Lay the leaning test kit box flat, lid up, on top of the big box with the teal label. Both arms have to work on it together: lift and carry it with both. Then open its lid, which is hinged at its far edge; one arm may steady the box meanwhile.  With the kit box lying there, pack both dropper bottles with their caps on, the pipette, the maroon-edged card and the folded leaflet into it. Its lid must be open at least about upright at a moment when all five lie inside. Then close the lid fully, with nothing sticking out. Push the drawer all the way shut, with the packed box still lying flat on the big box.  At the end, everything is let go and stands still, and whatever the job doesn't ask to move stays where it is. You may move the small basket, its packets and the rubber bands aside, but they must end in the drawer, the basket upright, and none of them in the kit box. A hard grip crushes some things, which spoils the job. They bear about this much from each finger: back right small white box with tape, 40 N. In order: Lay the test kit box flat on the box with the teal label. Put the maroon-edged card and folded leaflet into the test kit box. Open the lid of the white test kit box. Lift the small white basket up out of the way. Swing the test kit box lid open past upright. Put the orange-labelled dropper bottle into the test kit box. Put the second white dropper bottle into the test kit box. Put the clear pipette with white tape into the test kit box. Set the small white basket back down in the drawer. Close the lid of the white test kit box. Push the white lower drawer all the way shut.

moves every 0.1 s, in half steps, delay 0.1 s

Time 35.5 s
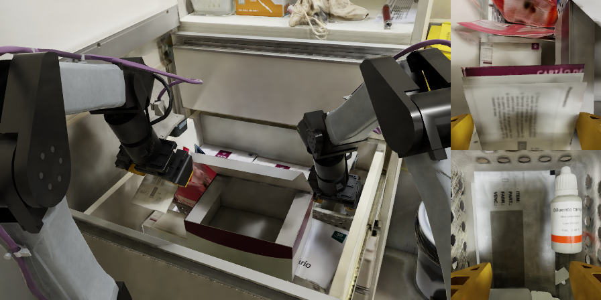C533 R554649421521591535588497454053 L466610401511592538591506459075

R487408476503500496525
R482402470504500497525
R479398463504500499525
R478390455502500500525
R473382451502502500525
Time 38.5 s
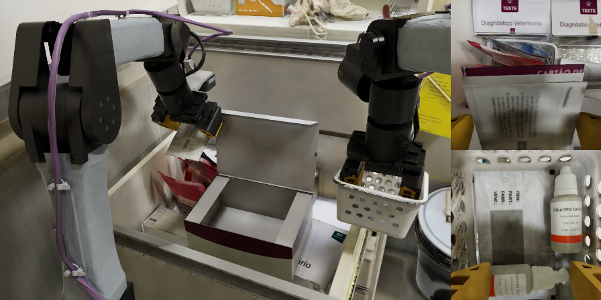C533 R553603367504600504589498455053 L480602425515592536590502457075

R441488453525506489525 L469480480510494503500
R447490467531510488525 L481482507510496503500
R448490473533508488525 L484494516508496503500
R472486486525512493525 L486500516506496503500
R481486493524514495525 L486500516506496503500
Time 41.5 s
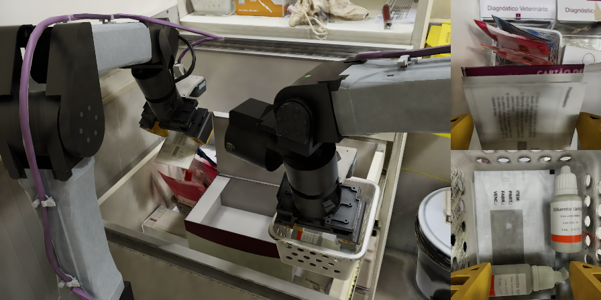C533 R531604354520593532589496456053 L475600420513591539591504459075

R500496500500500500525
R500496500500500502525
R500498502500500502525
R498498502500500502525
R498498500500500502525
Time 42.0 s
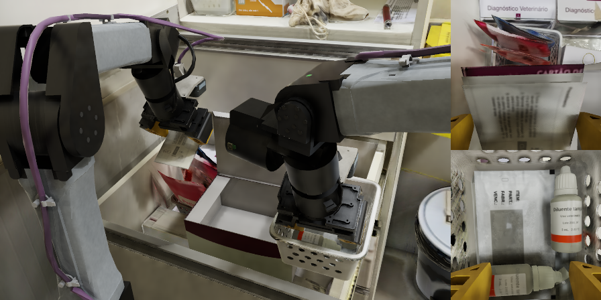C533 R532604354520593532589496456053 L475600420513591539591504459075

R498500500500500500525
R498500500500500500525
R498514498500502500525 L513498524496500503500
R495528495502502498525 L527496549493500507500
R495544491502504498525 L532500558493500505500
R491552491504504497525 L534510544491500505500
R483544496506504501525 L529516520490500503500
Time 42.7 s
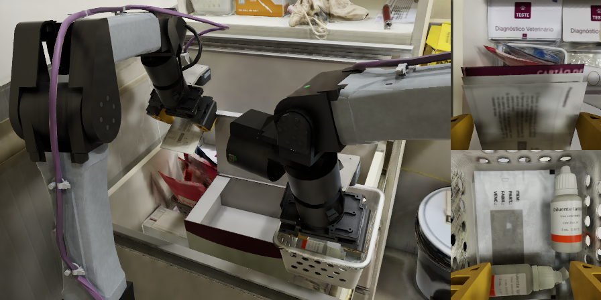C533 R533607352522593530589493455053 L478598431512591541591506459075

R478536499506504503525 L526516515490498501500
R478530501506504503525 L521514503492498501500
R480528501504502503525 L518512498492498501500
R486526504504502501525 L501510462492498501500
R489522506504502499525 L487506433492498501500
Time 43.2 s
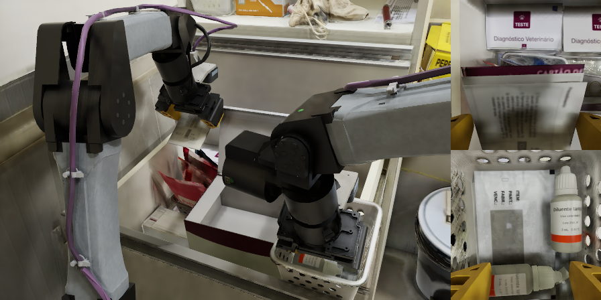C533 R531611350522593531589494454053 L480600436511591539591507458075

R489520508504502499525 L479506418492498501500
R489518508502500500525 L485490407
R489518506502500500525 L494476408506498497500
R491518505502500500525 L499478421507498495500
R491518505502500498496 L525488432505498495500
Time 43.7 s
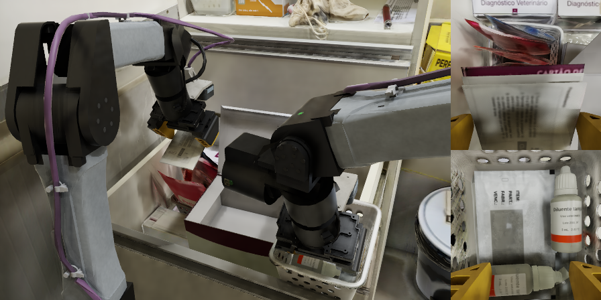C533 R531612350521592532588495454053 L477603421510594533591505458075

R493514505 L551500441503498496500
R492506503 L561508441
R496498501 L566508435501498494500
R498492500 L560504435503494494500
R498488500 L554502440503492494500
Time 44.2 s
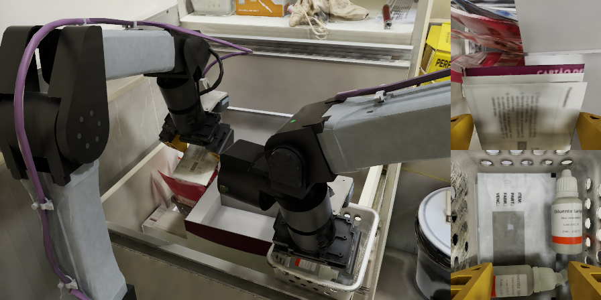C533 R530613351523592533588495454051 L486605410512594531589504456075

R498460500496490503500 L556502438503492494500
R498430498493478505500 L558506436503492494500
R498414498491472505500 L552508438501492496500
R505412491487464508500 L549524445501492496500
R512420484482458504500 L544540454503490496500
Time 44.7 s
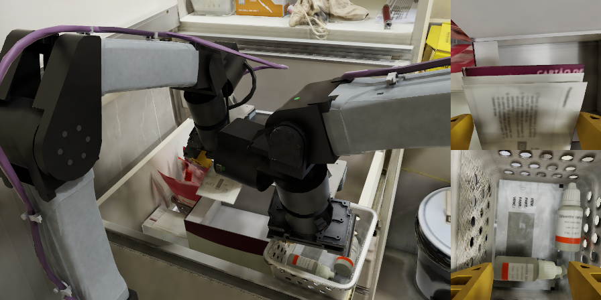C533 R528606353517592535592498461051 L498608400513595530589502454075

R515440480482462502500 L531542460503490496500
R511458480480458503500 L523552475505490495500
R509474481480454505500 L515560494507490493500
R506480483482460504500 L510558499507492495500
R502480484483456508500 L512570500504496497500
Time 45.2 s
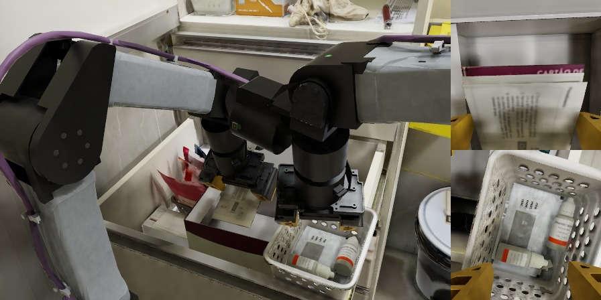C533 R529598353509594532598498480051 L503618394514595529590500457075

R498482484483454510500 L516584502
R498482486485458512500 L514578498
R494484487486454514500 L512576496
R490486487486448516500 L512566500504496497500
R490488489484442516500 L512568500504496497500
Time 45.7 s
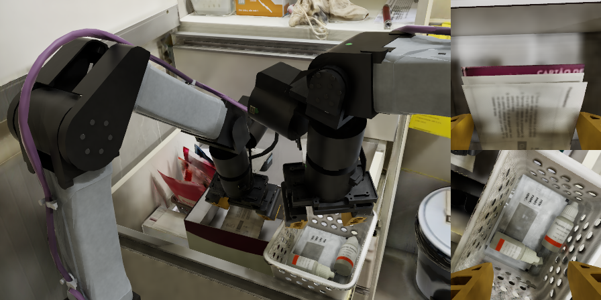C533 R530598352501597526600498502051 L505630396514595530590500457075

R488488489484438518500 L508572497
R485488490485436520500 L505552493502498500514
R481488491485436520500 L505530491504498499508
R479488491485436522500 L503514490
R479488491485436522500 L500514486
